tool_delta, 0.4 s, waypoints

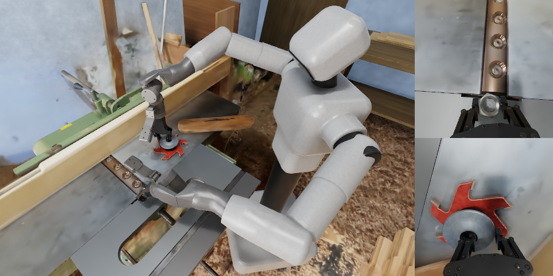R -198 704 671, 0 100 -1, -98 0 21, 32. L -240 722 418, -57 74 36, 53 0 85, 35. Camera 758, 0 72 69, 100 0 0

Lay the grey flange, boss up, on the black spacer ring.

R499501512500500500468 L500500500500500500465
